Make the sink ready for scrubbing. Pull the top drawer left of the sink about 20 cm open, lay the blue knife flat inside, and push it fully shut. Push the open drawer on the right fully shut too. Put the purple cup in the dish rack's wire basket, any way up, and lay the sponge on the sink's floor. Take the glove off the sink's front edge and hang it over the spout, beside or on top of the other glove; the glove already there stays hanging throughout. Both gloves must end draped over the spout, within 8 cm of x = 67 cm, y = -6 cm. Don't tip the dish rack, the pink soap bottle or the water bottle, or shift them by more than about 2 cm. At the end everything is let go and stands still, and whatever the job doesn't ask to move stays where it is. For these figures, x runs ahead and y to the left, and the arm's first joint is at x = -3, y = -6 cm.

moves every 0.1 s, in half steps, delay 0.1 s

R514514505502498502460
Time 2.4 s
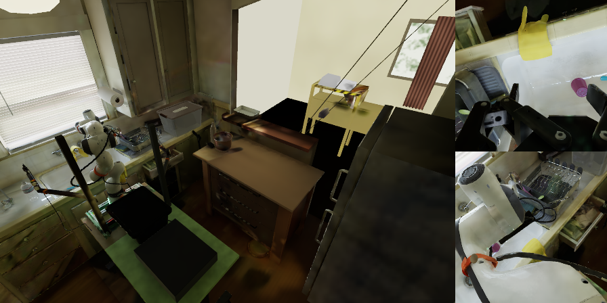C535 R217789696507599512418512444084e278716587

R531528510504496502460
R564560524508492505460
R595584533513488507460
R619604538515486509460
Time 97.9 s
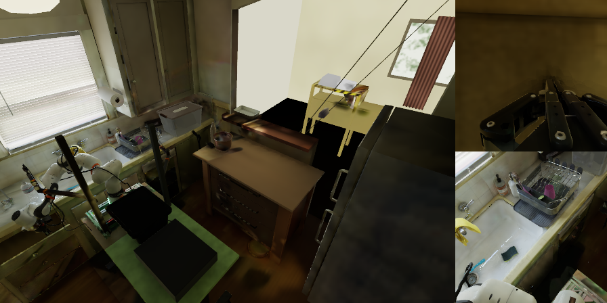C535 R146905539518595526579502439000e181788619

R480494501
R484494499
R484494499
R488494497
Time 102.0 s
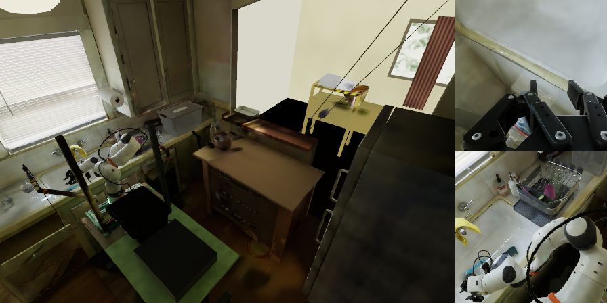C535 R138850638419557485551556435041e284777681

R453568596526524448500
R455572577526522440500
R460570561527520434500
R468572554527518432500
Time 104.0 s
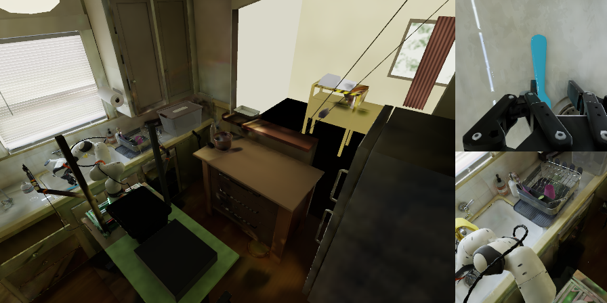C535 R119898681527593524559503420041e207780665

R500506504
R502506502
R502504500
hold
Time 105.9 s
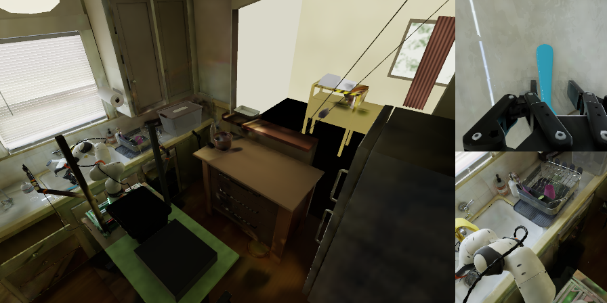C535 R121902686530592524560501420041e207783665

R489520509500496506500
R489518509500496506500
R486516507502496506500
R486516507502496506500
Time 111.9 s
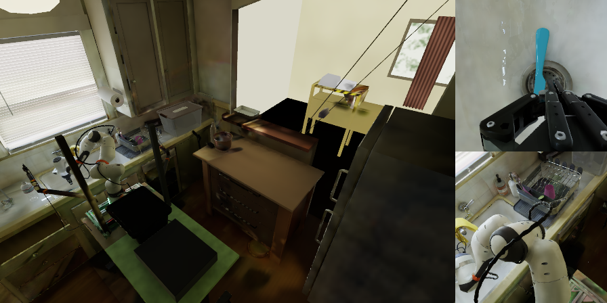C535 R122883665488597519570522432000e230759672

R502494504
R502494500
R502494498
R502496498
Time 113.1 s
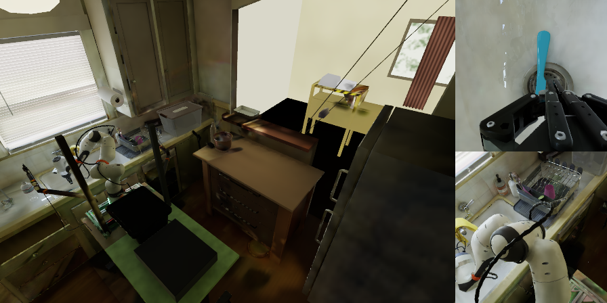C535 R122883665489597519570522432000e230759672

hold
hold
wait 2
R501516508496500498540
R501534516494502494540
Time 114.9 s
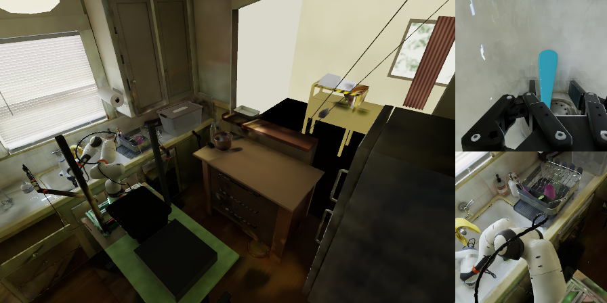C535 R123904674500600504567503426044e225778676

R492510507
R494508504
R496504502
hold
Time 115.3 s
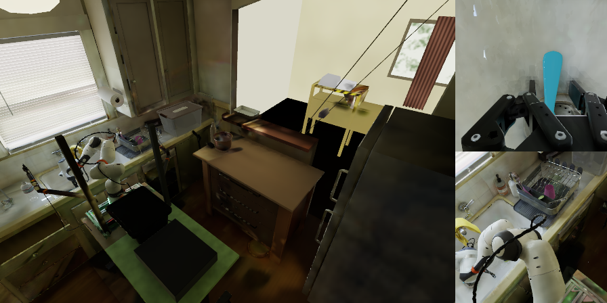C535 R123905675501600505567503426044e224778676

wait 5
R502502498
R502504498
R502506498
R500508498
R500510498
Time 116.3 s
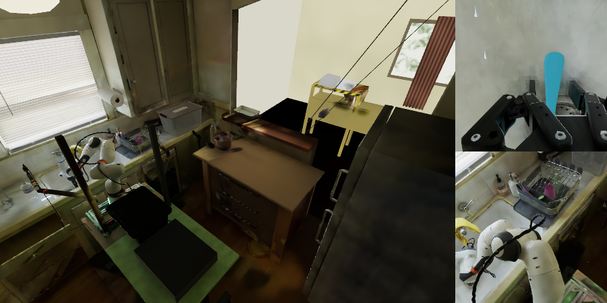C535 R123906675502600506567503426044e223778676

R498510496
R498512496
R496512496
R494512496
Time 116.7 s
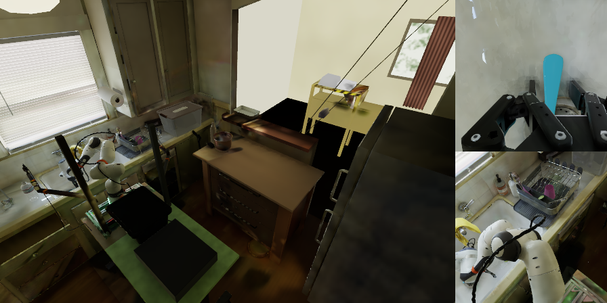C535 R124907675502600505567502426044e223779676

R492512499
R492512499
R490512499
R490514499
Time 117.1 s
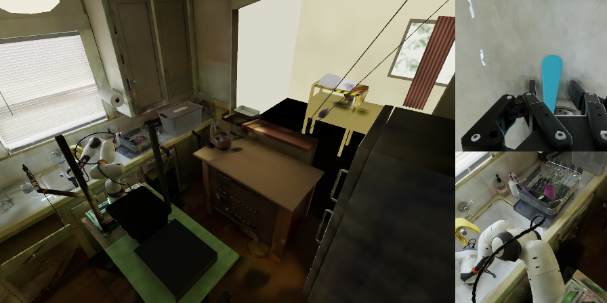C535 R124907675502600505567502426045e223779676

R490516499
R490516499
R490516499
R490516499
R490516499
R500500500500500500500
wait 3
R500500500500500500460
R500500500500500500460
R502502500500500500460
R504498500500500500468
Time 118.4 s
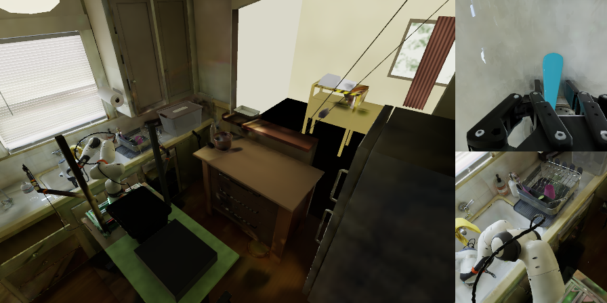C535 R123907675502600505567502426022e223779676

R506496502500500500477
R508494499500500500481
R508494499500500500481
R508494499500500500481
R508494499
R508494499
R508494499
R508494499
R508494499
R508494499
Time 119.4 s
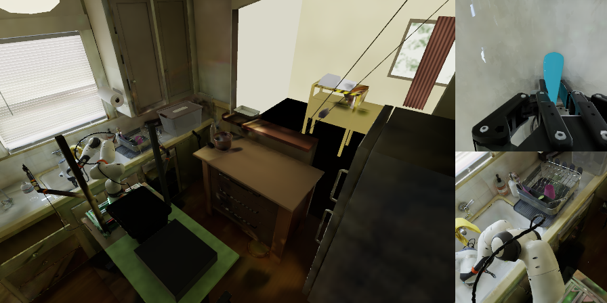C535 R123907675502600505567502426019e223779676

R506494500
R502494498
R498494498
R496494498
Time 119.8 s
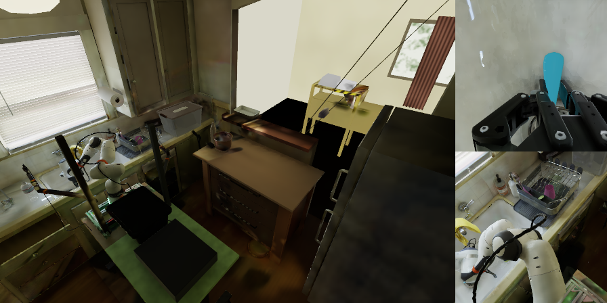C535 R125907675502600505567502426019e224778676

R494494500
R494494500
R496496502
hold
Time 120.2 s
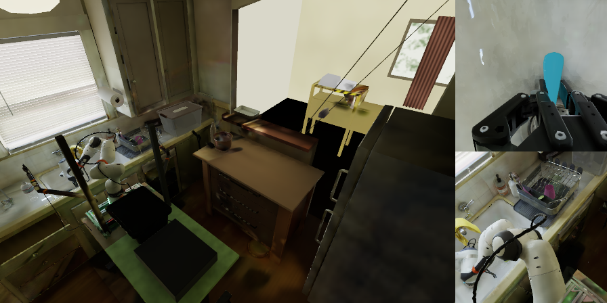C535 R124906675502600505567502426019e224778676

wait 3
R501484490508498501490
R502466478516498505490
R505438464529492512490
R513414451537488519490
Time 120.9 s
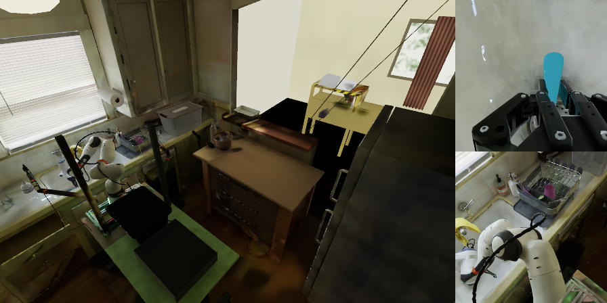C535 R123903673499600509568507427019e225774675

R523406456534478528490
R534406468528470532490
R545404481521460537490
R551404488517454541490e584386474
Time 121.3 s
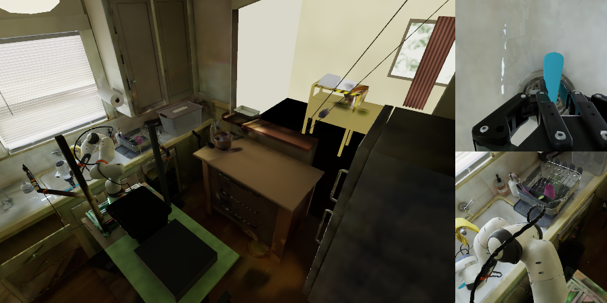C535 R123891666481595523575529441019e229761672

R553402488515450545490e591398476
R551402484515448545490
R549400479513446545490
R542396473511446545490
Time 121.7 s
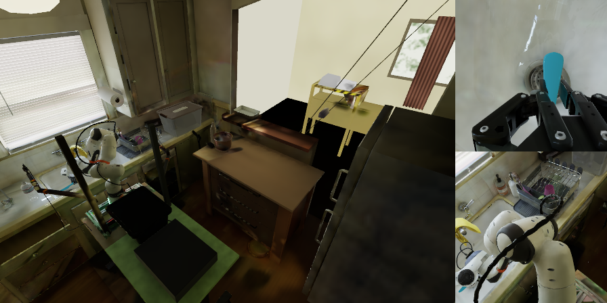C535 R130878664453586520579551466019e243750671

R539394459505448544490
R538392447501448544490
R536390419489452541490
R533390395477454540490
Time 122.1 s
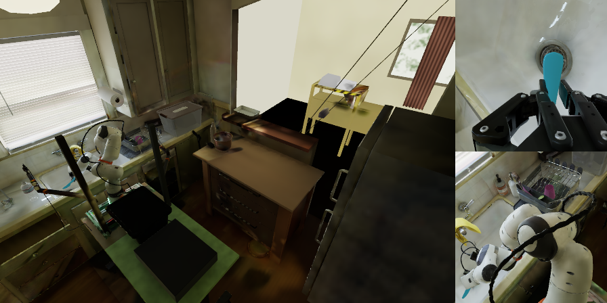C535 R138863656433574505573567489019e259747672

R529396374464462531490e609564533
R524404360456470525490e582560528
R522414350449478516490
R519420344446482508490
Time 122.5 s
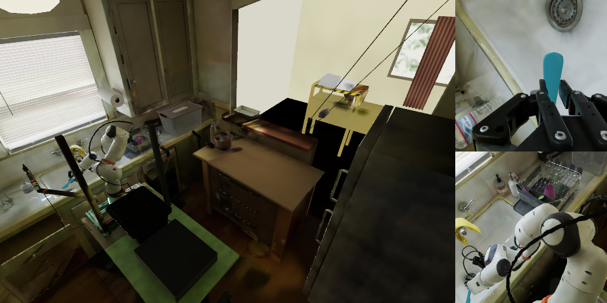C535 R145852635428565477568572488019e270750673

R517426342444488498490
R517432342441490492490
R517438342441492488490
R517442340441492486490
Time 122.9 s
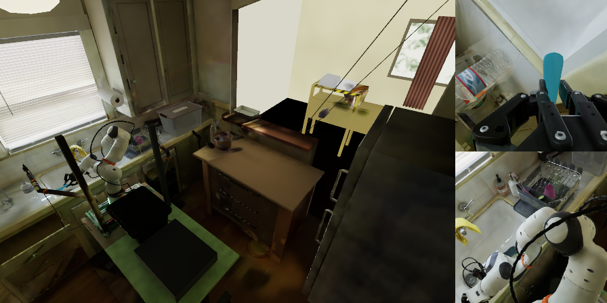C535 R151843610433558454573564474019e270753675

R515452337443496482490
R513460335442498478490
R507484335450502471490
R499510340457508465490
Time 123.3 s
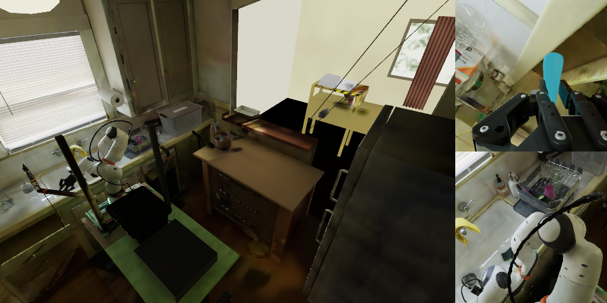C535 R157838584442552438581545462019e263759678

R487544347469514456490e425652551
R482566351478516449490e409668542
R472592364490520445490
R467610374500520442490
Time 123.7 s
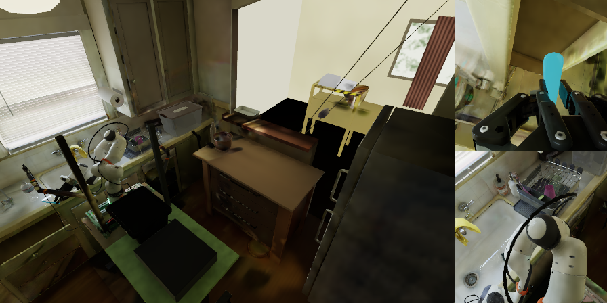C535 R158849563452560437586520454019e250772682

R458624389510522439490
R449634401516524437490
R442640410524524436490
R440642414526522438490e302536396
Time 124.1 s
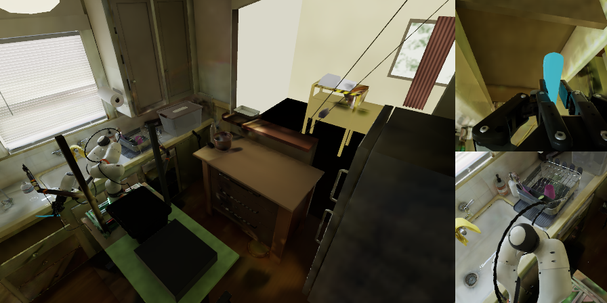C535 R157868548469579447584496446019e229785678

R439636426534520443490e313516379
R440632440541516451490
R439612464550510464490
R443596482554504474490
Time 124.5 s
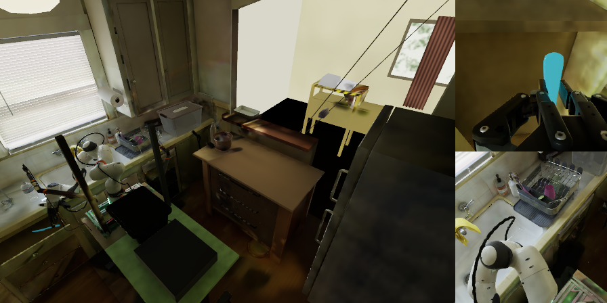C535 R152887538490593465578486439019e205787663

R446580500557498482490
R449570512557496486490
R455558515551494488490e432474380
R457548517543492491490e444476390
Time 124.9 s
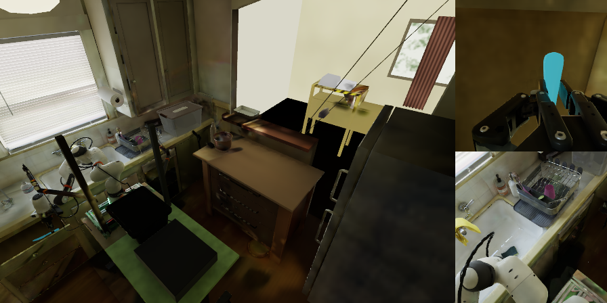C535 R148899538499600491578495438019e192787647

R463542515532494496490
R469540514522496498490
R477530514514498499490
R485520515510500497490
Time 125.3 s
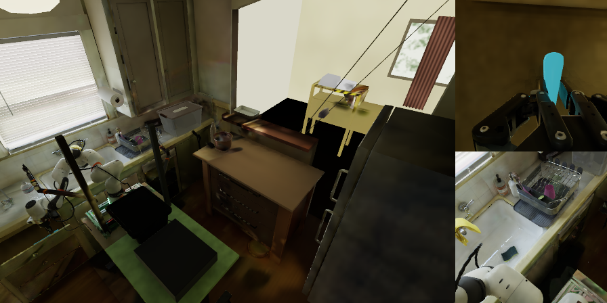C535 R145904538501600503580501440019e187786637

R487512513508500497490
R487506509506500498490
R488504507506498498490
R490504505506498498490
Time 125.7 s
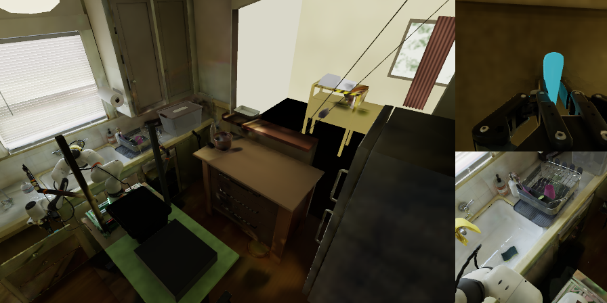C535 R145905540501600504580502440019e186786636

R492504503
R494504500
R498502500
hold
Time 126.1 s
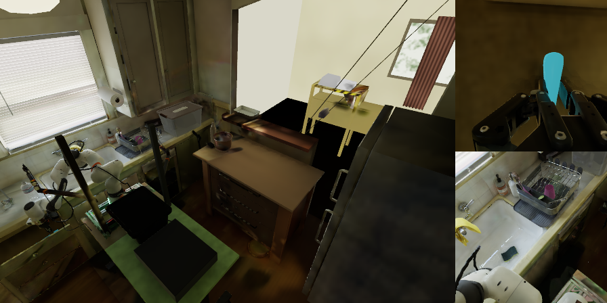C535 R143905540502600505580502440019e186786635

R500502504
R500502504
R502502504
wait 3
R502500500500500500517
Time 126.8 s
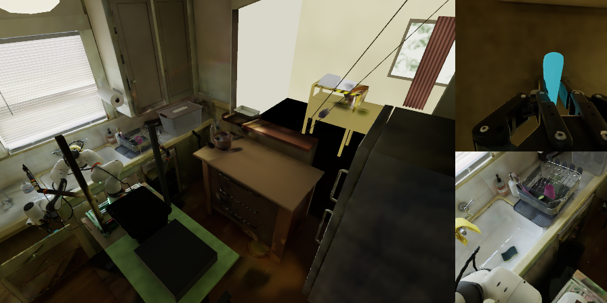C535 R143906540502600506580502440019e185786634

R502500500500500500517
R502500500500500500517
R502498500498500500509
hold
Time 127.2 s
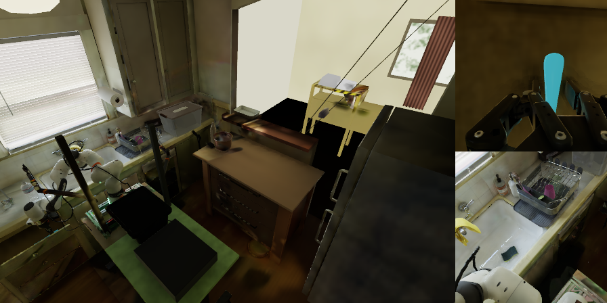C535 R143906540502600506580502440036e185786634

R502496498
R502498498
R502498498
R502498498
R502498498
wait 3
R498498498
R498498498
R498498498
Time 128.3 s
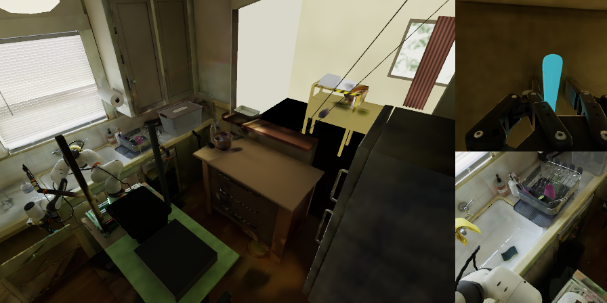C535 R144906540502600505580502440036e186786635

hold
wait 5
R498492500494504506500
R498484500487506511500
R500466500473514522500
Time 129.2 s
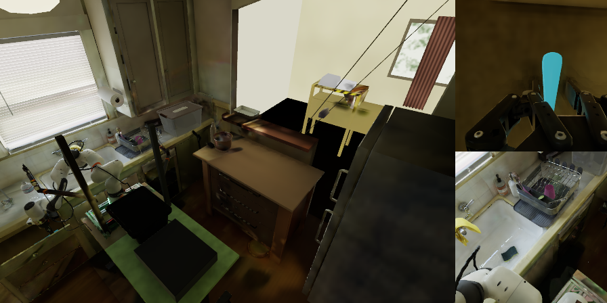C535 R143905539500600503580502440036e187785638

R502450504460522531500
R509438507450526538500
R513430509447528540500
R524422504451534542500e571480595
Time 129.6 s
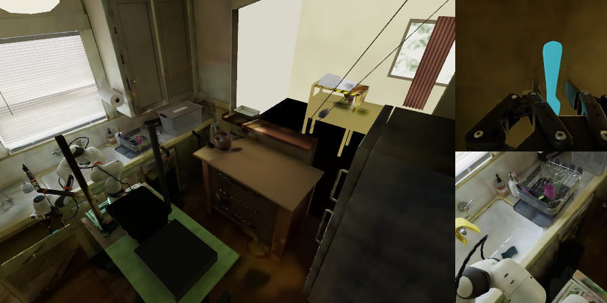C535 R141897539481596482574502432035e193784649

R532418494453540543500e564488580
R541412479463548545500
R546406469471554544500
R546404463477560544500
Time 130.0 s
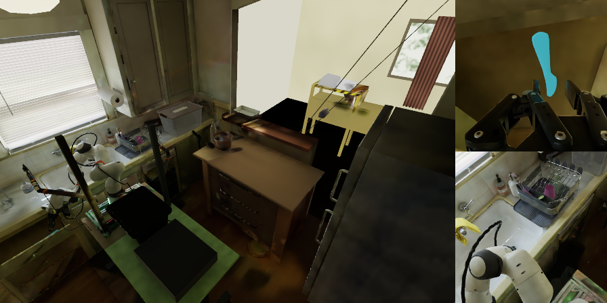C535 R147886538455584470559502419035e201784660

R541402461479564544500
R547420453479566538500
R552436446476566532500e428514415
R567468427473568522500e400526363
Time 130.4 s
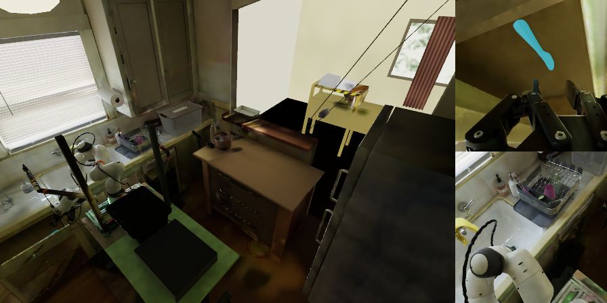C535 R156875534433572481532505405035e198784655

R578490410473570516500
R576508407475564510500
R574526411476560504500e416554297
R554552434482550499500e444542325
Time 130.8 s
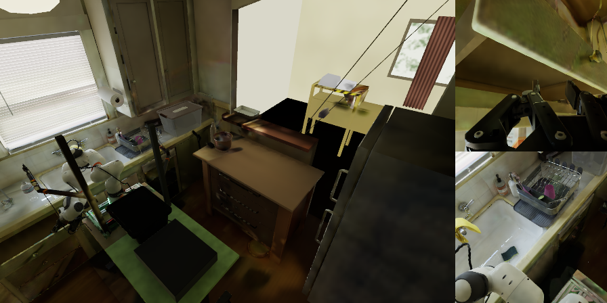C535 R170875522424565494503495400035e186788634

R529568458486542499500
R503586484494532500500
R490606505498526500500e488518413
R479598519500522500500e494508438
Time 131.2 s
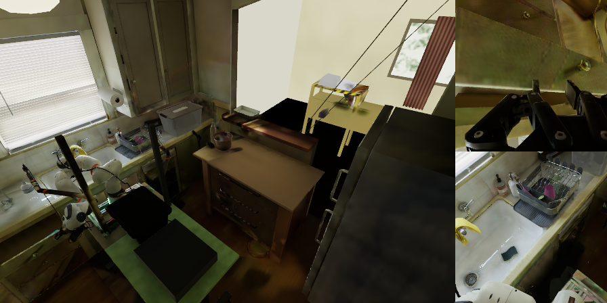C535 R175884517423564502490491401035e180792616

R473580520500516500500
R467548514500510502500
R463526513498508502500
R459512515496506502500e502464498
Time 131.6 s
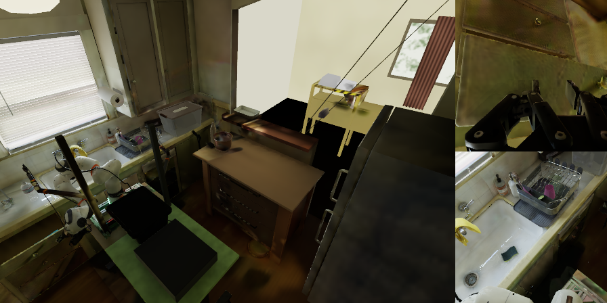C535 R172893522424564508484493402035e180793612

R457506517e503458508
R442504534
R424502555
R405502575
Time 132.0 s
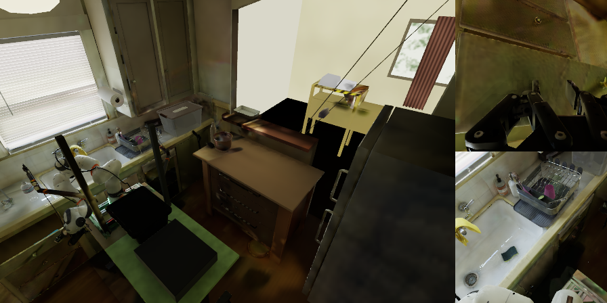C535 R168894523424565506484491402035e180789615

R392500588
R388500592e522424563
R390500590e524422554
R394498586
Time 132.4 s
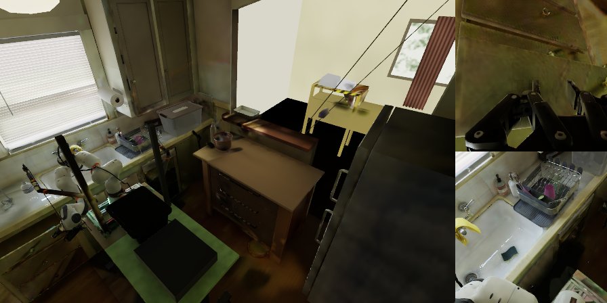C535 R156895534425566507482490402035e183782625

R393494582504500506500
R393494580504500506500
R393496580e524442526
R399496575e521446519
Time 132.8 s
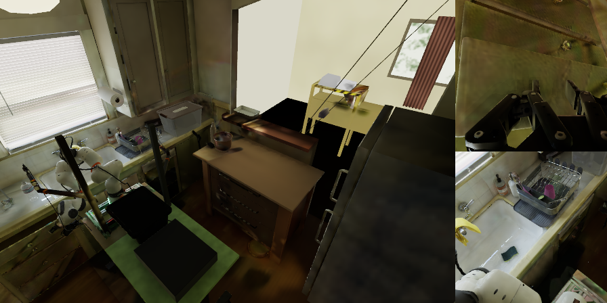C535 R144895544425565507482490402035e186774631

R403496569
R418494556
R433494545
R444496534e507470491
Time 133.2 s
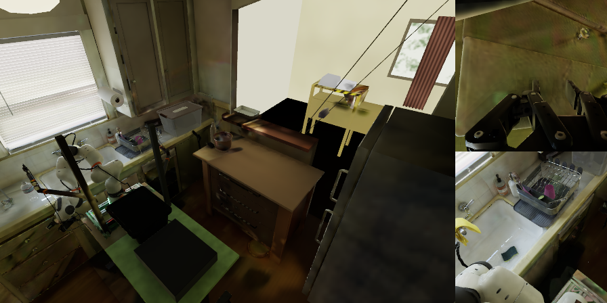C535 R134894553424565508482491402035e189769634

R450498528e505472488
R459498519
R465498512
R470498508
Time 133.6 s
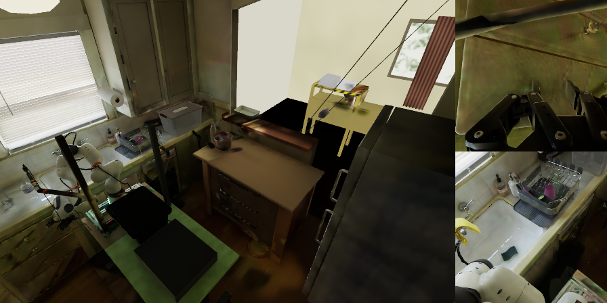C535 R131894556425565508483491402035e190767634

R472498506
R472498506
R472498506
R472498506
R472498508
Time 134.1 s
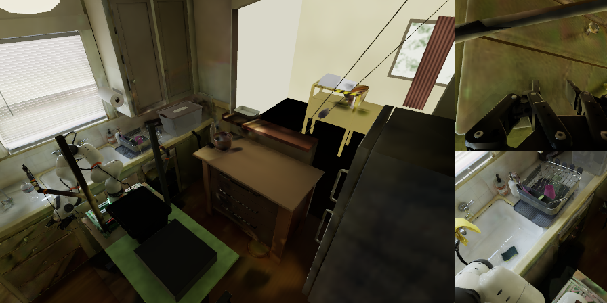C535 R131894555424565507483492402035e190766634

R472498508
R474496508
R475496510
R475496510
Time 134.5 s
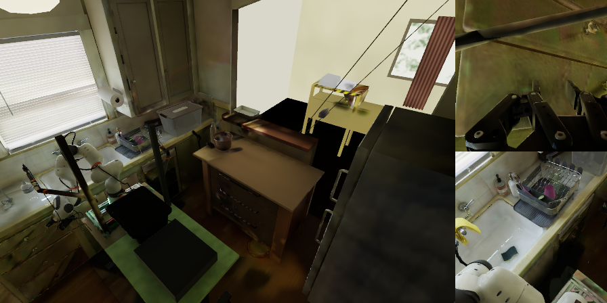C535 R131895555424565507483491402035e190766633

R477494512
R477494512
R477494512
R492494505500502504524
R506492496500502502524
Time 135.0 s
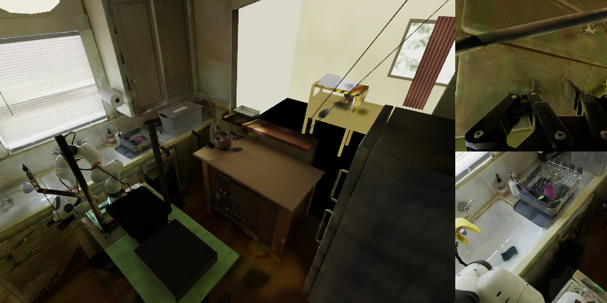C535 R131895555424565507483491402038e189766632

R535492482502502502520
R562490470502502500512e495482464
R576492467e493482460
R582492462
